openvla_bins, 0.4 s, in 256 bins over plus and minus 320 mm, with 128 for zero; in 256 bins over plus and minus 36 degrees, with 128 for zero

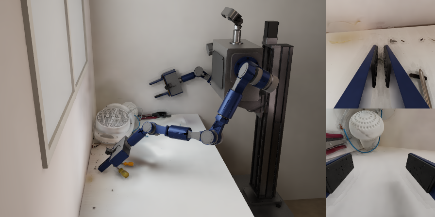R -59 -117 2283, -93 35 4, -34 -86 -38, 86. L -289 281 1681, -72 65 24, 0 -34 94, 8. Camera 858, 0 -94 -34

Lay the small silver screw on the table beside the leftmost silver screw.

128 128 128 128 128 128 255 131 120 119 129 102 117 4
